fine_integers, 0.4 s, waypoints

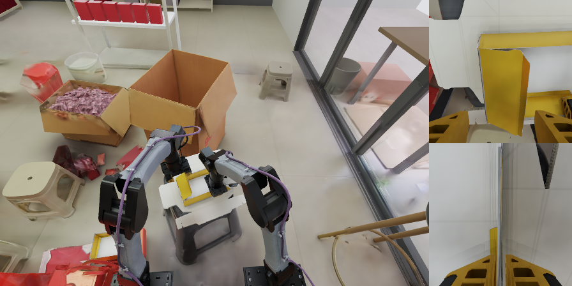R 326 -36 525, -3 4 -100, -94 -34 1, 3. L 358 110 616, -1 -11 -99, 32 -94 10, 49. Camera -65 -1 1345, 63 -4 -77, -5 -100 2
32573,-3628,52549,-25546,18005,661,305,35806,10981,61645,29983,4942,-381,4871

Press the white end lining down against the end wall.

32540,-3566,52591,-25569,17901,683,0,34589,12469,61668,30845,5324,-1029,4757
